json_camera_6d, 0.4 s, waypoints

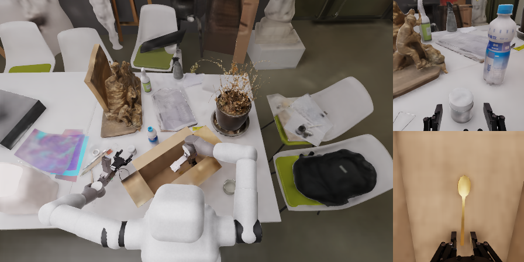R -31 211 1380, -1 52 86, -62 -68 40, 21. L -435 141 1350, 42 -67 61, 90 37 -21, 66. Camera 1305, 1 -52 -86
{"right": {"position": [-0.031, 0.211, 1.380], "rotation": [-0.785, 0.525, -0.329, -0.619, -0.677, 0.398], "gripper": 0.021}, "left": {"position": [-0.435, 0.141, 1.350], "rotation": [0.086, -0.643, -0.761, 0.905, 0.370, -0.210], "gripper": 0.066}}

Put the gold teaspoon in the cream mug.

{"right": {"position": [-0.030, 0.212, 1.383], "rotation": [-0.787, 0.523, -0.328, -0.617, -0.678, 0.400], "gripper": 0.007}, "left": {"position": [-0.435, 0.141, 1.349], "rotation": [0.087, -0.641, -0.762, 0.905, 0.372, -0.209], "gripper": 0.066}}
